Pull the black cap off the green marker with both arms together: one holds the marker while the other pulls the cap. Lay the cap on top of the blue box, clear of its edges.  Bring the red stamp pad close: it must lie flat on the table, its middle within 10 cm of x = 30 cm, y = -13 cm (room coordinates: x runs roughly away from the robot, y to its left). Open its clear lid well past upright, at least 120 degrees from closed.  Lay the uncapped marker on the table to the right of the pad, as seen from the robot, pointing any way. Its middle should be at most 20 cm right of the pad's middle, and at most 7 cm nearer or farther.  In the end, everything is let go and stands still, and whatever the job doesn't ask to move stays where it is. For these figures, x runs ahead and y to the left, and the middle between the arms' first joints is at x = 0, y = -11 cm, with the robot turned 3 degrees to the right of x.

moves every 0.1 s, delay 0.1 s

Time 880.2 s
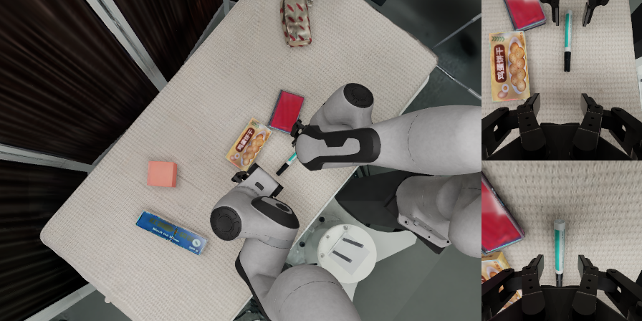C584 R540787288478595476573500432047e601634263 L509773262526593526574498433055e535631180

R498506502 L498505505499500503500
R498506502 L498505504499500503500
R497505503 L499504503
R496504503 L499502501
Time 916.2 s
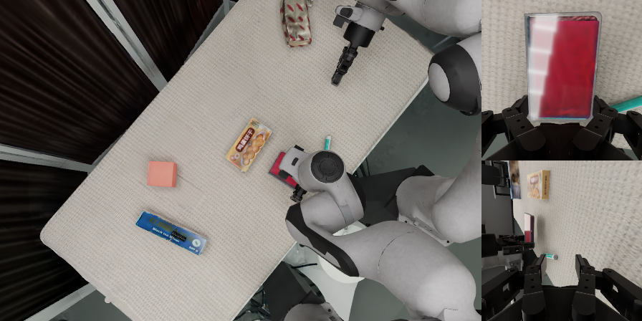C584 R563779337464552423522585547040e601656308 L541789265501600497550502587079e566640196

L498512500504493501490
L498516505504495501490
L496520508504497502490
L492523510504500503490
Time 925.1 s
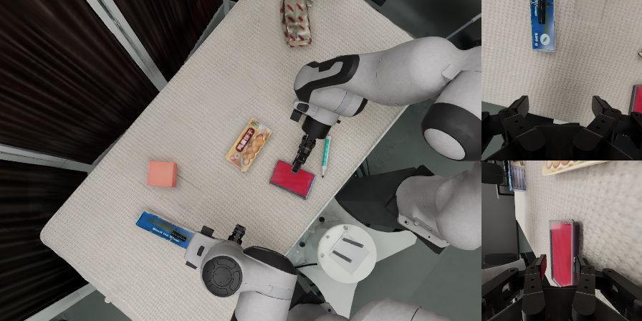C584 R535790274463550421521587545040e590648290 L488756219500600500542500591085e587643176

R499486488504499499500
R499481488504500499500
R498475485503501498500
R498471483503501498500
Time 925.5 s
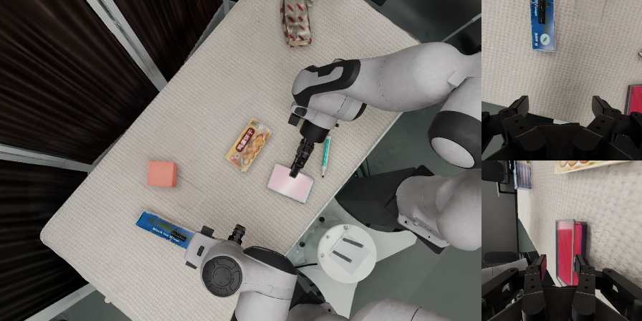C584 R533786271464550421520587546040e591646286 L488756219500600500542500591085e587643176

R497469479504501496500
R496469476506501496500
R495472472508501495500
R494476470510501494500
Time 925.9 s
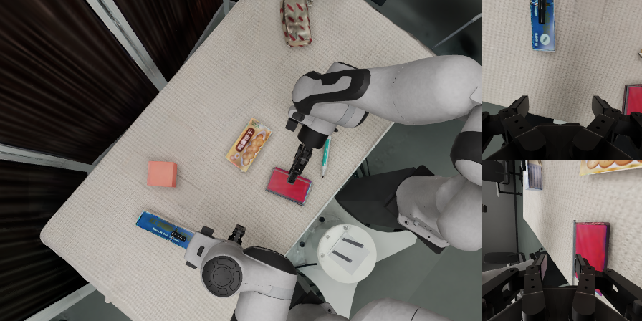C584 R530777266464551422520586547040e596640278 L488756219500600500542500591085e587643176

R494482468511501493500
R493487467511501493500
R492494466511501494500
R492500467511501494500
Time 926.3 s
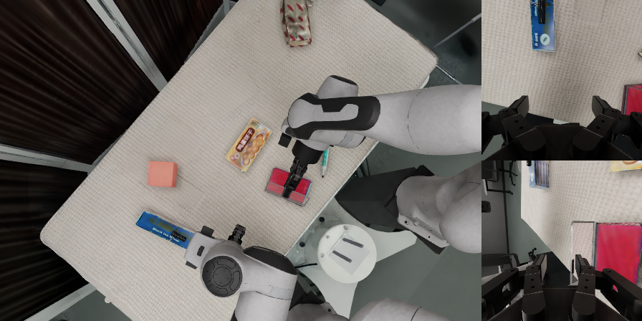C584 R526771256467559426523581554040e601634268 L488756219500600500542500591085e587643176

R492508468511502494500
R492514470511502494500
R493521473511502494500
R493526475511501494500
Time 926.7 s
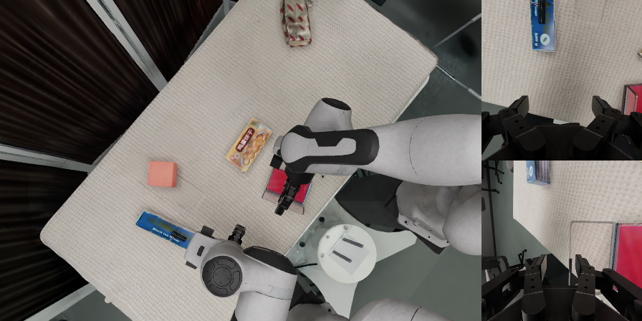C584 R521772245469566432526575561040e602633261 L488756219500600500542500591085e587643176

R494532479511501494500
R493538481510501494500
R493531488507501495500
R493523495504501497500
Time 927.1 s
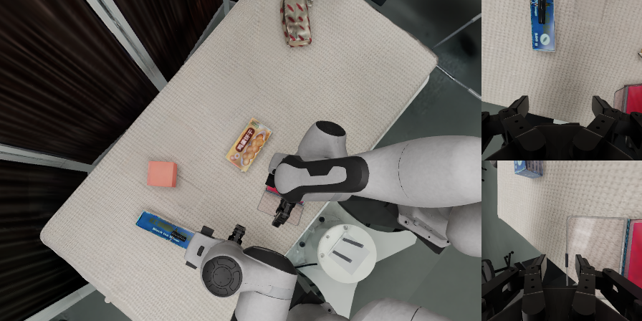C584 R520778238472574439529567568040e599634259 L488756219500600500542500591085e587643176

R499497512502502498500
R505473526
R511459537506501497500
R518450543509501495500
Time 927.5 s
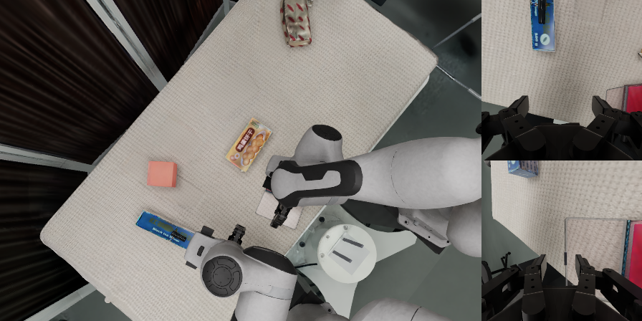C584 R519778239473575440531566569040e598634258 L488756219500600500542500591085e587643176

R526451545515501493500
R531455544520501490500
R533461543523500489500
R533464543525500488500
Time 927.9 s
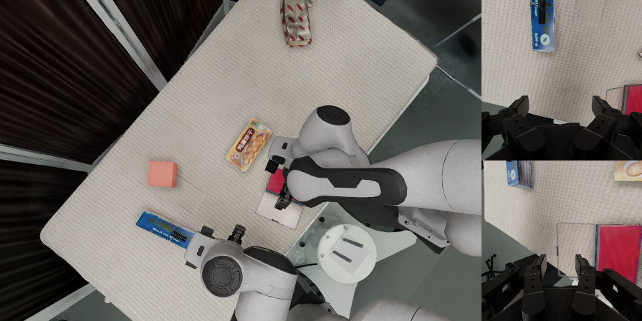C584 R523765252478585452535553577040e613630252 L487756219500600500542500591085e587643176

R526476531518501491500
R519486519511501494500
R514496509506501496500
R511502506504501497500
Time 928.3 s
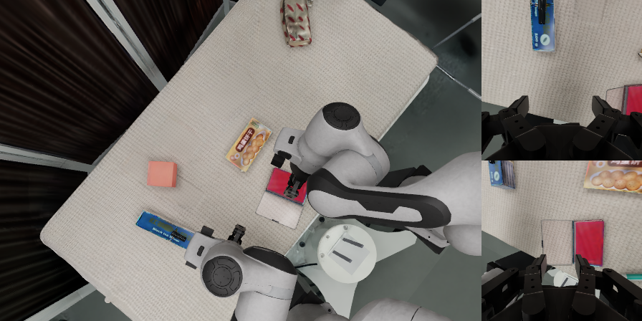C584 R528756260483592466538538584040e625629245 L487756219500600500542500591085e587643176

R509504505503500497500
R507503505503500497500
R505501504
R503500502
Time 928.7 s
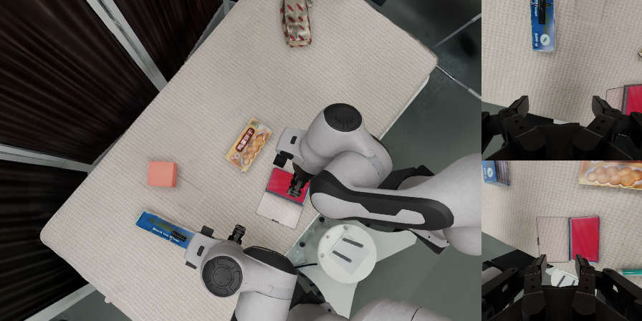C584 R530757261485593467539536585040e626629244 L487756219500600500542500591085e587643176

hold
hold
hold
hold
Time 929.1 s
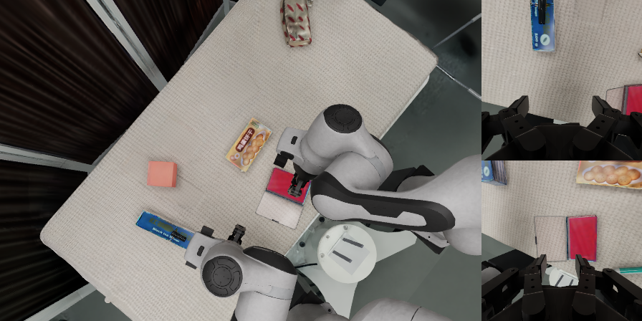C584 R530757262486594469539534585040e626629243 L487756219500600500542500591085e587643176

hold
hold
hold
hold
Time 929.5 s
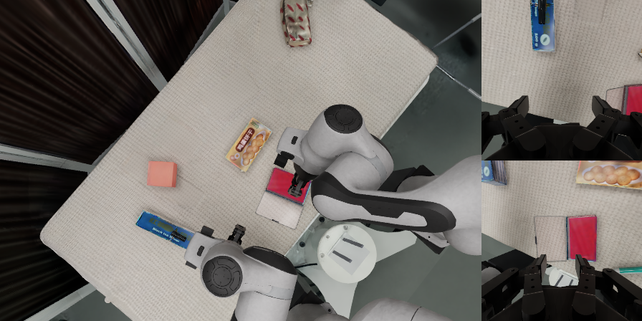C584 R530757262486594469539534585040e627629243 L487756219500600500542500591085e587643176

hold
hold
hold
hold
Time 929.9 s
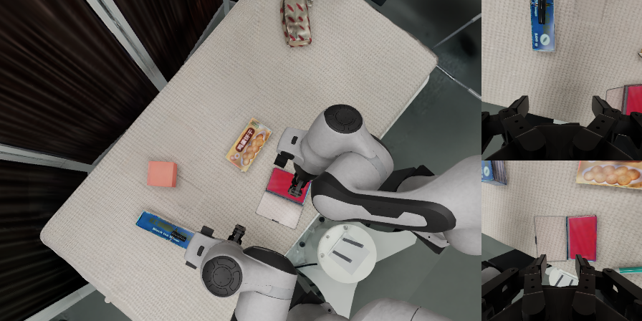C584 R530757262486594469539534585040e627629243 L487756219500600500542500591085e587643176

hold
hold
hold
hold
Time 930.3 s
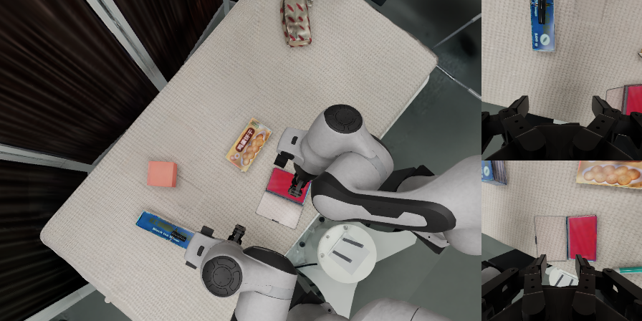C584 R530757262486594469539534585040e627629243 L487756219500600500542500591085e587643176

done
